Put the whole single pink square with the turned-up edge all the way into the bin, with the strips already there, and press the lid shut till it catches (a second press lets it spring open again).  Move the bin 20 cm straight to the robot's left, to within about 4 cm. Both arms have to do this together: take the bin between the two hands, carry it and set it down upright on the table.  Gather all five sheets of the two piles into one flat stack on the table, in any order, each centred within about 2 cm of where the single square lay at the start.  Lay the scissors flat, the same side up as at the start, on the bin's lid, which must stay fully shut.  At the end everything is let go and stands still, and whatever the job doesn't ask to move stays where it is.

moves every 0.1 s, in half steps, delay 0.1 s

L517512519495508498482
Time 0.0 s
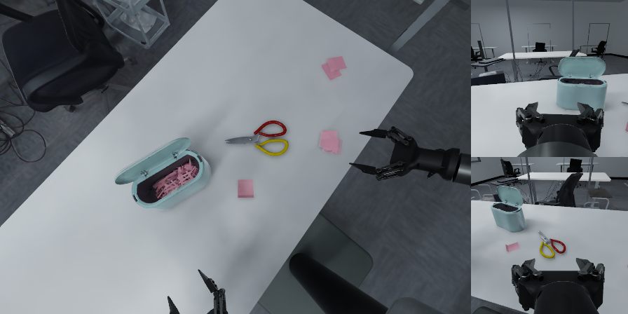C578 R574649287422555530538504592090e703584206 L471652203437528573576501565090e574629087

L535526539490516495483
L544528548488522496488
L544530548488522496500e444508490
L543530549488520496500e440510493
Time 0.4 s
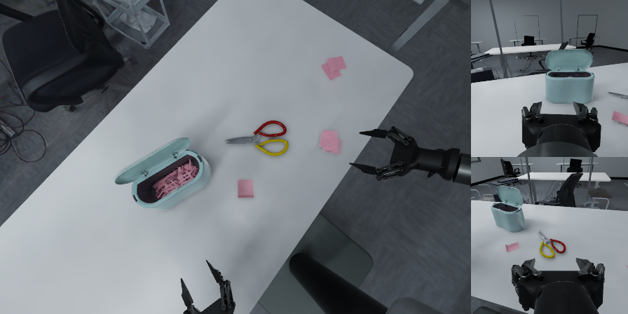C578 R574649287422555530538504592090e703584206 L478657211448536578584503554073e567630086

L543530549488520496500
L543530549490522495500
L543530549488522496500
L542532547488520496500
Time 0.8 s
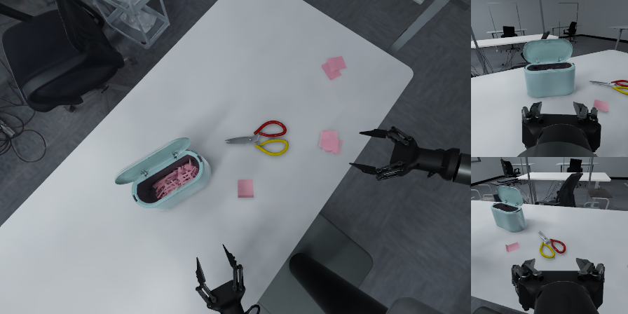C578 R574649287422555530538504592090e703584206 L486663220462544581591504541073e557633088

L543530549488520496500
L542532547488520496500
L543530549488522496500
L543530549488522496500e436514529
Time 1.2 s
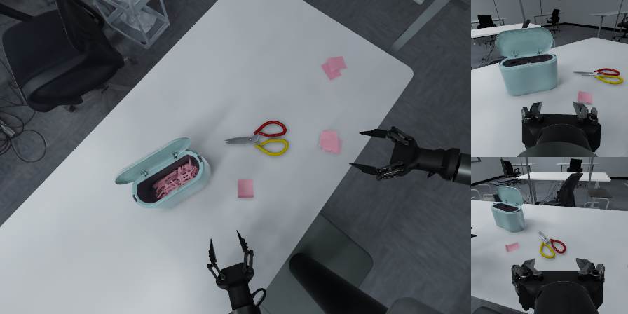C578 R574649287422555530538504592090e703584206 L495668230475552582596504527073e546636093

L540530547489520498500e430510531
L539530544490520497500
L533526535490516497500
L522522526491512499500e353458509
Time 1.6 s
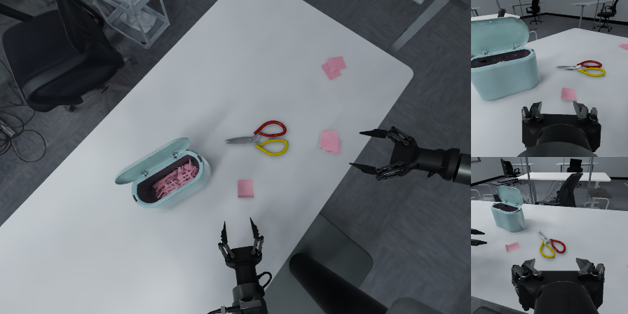C578 R574649287422555530538504592090e703584206 L502673239488558581599501514073e531637098

L514514514492510501500e412472510
L514510514496508499500
L512510515496506499500
L513512512496506499500e459488517
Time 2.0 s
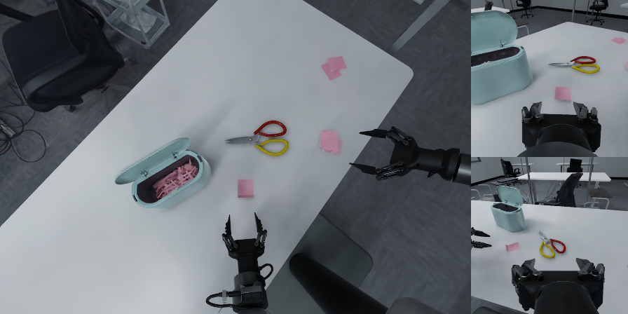C578 R574649287422555530538504592090e703584206 L505675242493561579600501508073e514632100

L508510510496506501500
L508510510497504499500
L508508510497504499500
L510508509497506499500e467486516
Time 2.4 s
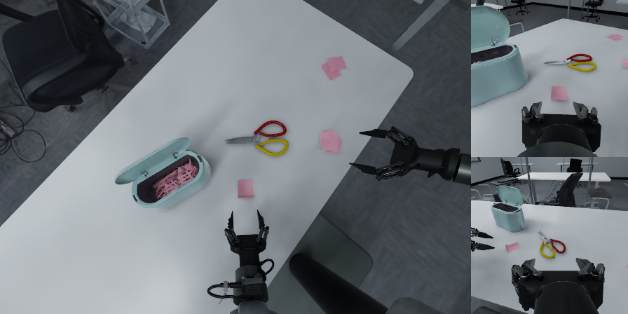C578 R574649287422555530538504592090e703584206 L507677244495563578600501505073e509631103

L507508508e465484515
L499506504
hold
hold
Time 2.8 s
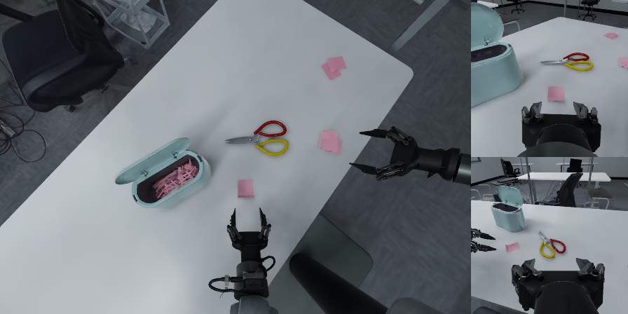C578 R574649287422555530538504592090e703584206 L508678245497563577600501503073e505629105

hold
L498518520
L496530537
L499530534e480504539
L497524529e473496533
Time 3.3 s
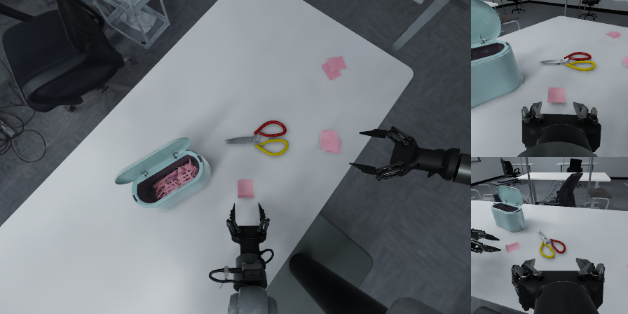C578 R574649287422555530538504592090e703584206 L508682250497563578600500503073e504630109

L496522525
L497520522
L502516518
L501514515e476490521
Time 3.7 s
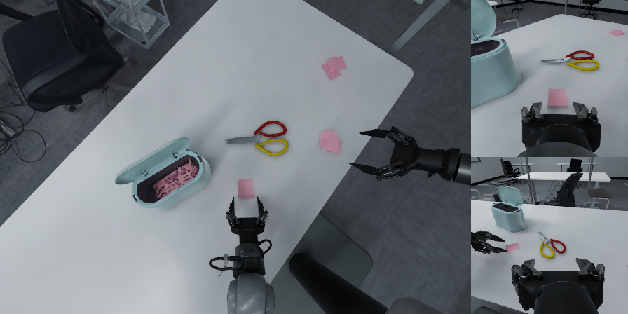C578 R574649287422555530538504592090e703584206 L507685254497563577600501503073e501630114

L501510515e469484521
L496508508
L499510503
L503512501
